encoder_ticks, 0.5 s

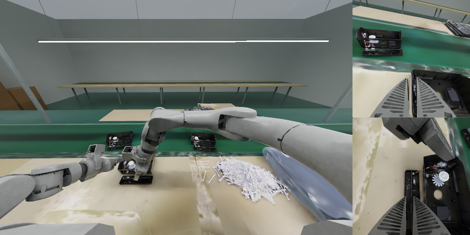R joints 6 -3 -88 -95 73 -69 0, 224 243 52, 5 39 -92, 100 2 6, 13. L joints 109 39 -37 -135 -72 54 14, 320 366 79, 76 -13 -64, -2 -98 17, 19. Base. Camera -121 25 595, 89 0 -46, -1 -100 0
2120,2013,1041,972,2880,1261,2044,13,3290,2486,1631,511,1230,2667,2203,19,0,0,2048

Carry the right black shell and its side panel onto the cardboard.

2208,1925,1041,879,2990,1256,2020,13,3174,2537,1658,514,1060,2737,2364,20,0,0,2048
